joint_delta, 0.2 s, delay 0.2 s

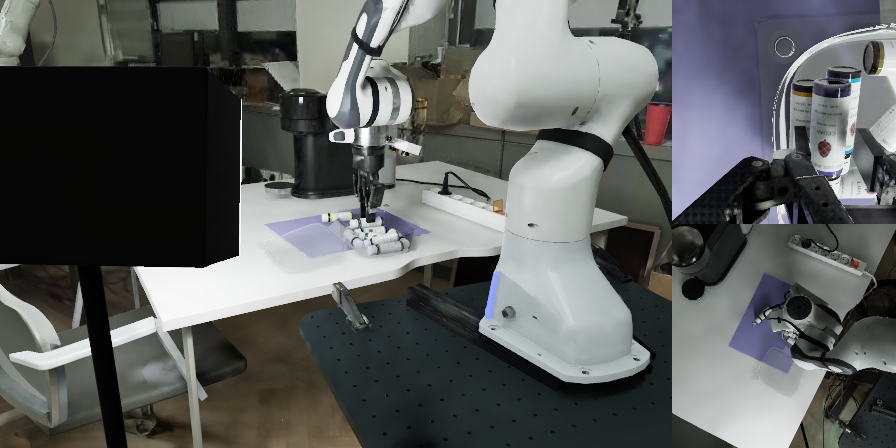R joints 3 28 0 -126 1 153 -87, 549 24 55, 0 1 -100, -100 3 0, 34. Camera -562 512 444, 89 -33 -32, -35 -94 0

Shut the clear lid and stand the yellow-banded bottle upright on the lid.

R576466465577384364656506
